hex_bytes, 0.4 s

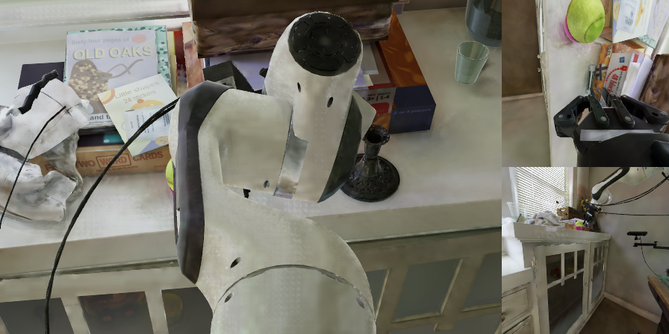R 41 691 690, -8 86 51, -23 -51 83, 26. Camera 770, 0 74 67, 100 0 0

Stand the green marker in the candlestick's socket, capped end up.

7C17F28817D680B909B24
